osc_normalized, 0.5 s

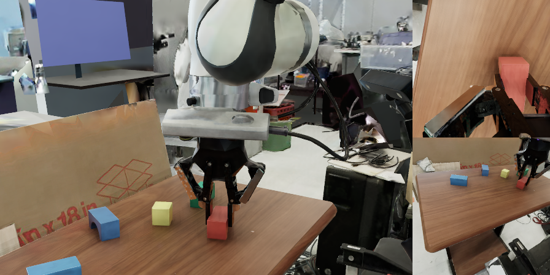R 537 -51 27, 0 0 -100, 93 37 0, 29. Camera 195 503 315, 54 -81 -24, -83 -55 0

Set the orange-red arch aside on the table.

[0.004, -0.003, -0.024, 0.000, 0.000, 0.000, 0.88]
